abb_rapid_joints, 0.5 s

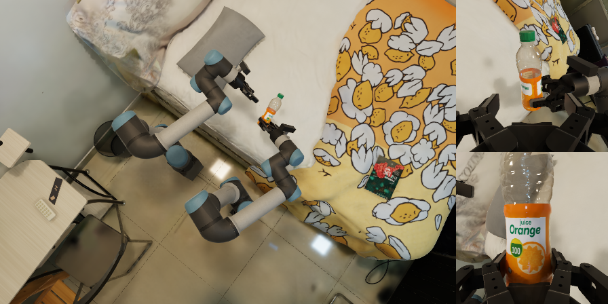R joints -200 -114 125 -106 -28 -35, 420 -26 79, 33 82 -47, 47 -58 -67, 51. L joints -195 -100 100 -117 -137 -2, 452 76 192, 10 -79 -60, -47 -57 67, 85. Camera -13 -123 1558, 12 10 -99, 61 -79 0
T_ROB_R: MoveAbsJ [-199.6,-114.1,125.4,-106.1,-28.2,-35.1], vmax, fine, tool0;
T_ROB_R: g_MoveTo 50.9;
T_ROB_L: MoveAbsJ [-195.3,-100.2,100.2,-117.1,-137.1,-2.4], vmax, fine, tool0;
T_ROB_L: g_MoveTo 84.9;

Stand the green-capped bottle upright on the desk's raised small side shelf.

T_ROB_R: MoveAbsJ [-199.6,-114.0,125.4,-106.0,-28.2,-35.2], vmax, fine, tool0;
T_ROB_R: g_MoveTo 10.9;
T_ROB_L: MoveAbsJ [-200.4,-98.5,105.6,-130.2,-134.9,-10.7], vmax, fine, tool0;
T_ROB_L: g_MoveTo 85.0;
